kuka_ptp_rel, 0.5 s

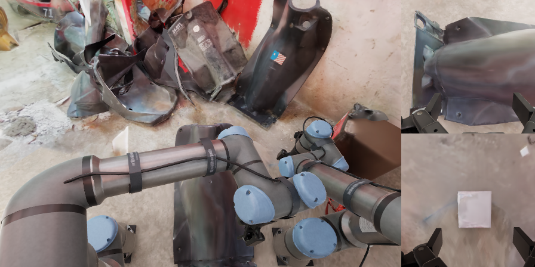R joints -76 -81 -144 -45 90 35, 330 -399 42, 0 0 -100, -37 -93 0, 87. L joints -161 -96 -93 -102 95 -167, 34 -95 239, -3 37 -93, 100 7 0, 88. Camera -134 40 980, 57 -2 -82, 1 -100 3

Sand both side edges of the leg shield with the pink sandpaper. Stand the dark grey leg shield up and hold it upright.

L: PTP_REL {A1 25.14, A2 -15.90, A3 25.81, A4 -21.76, A5 -9.13, A6 28.30}
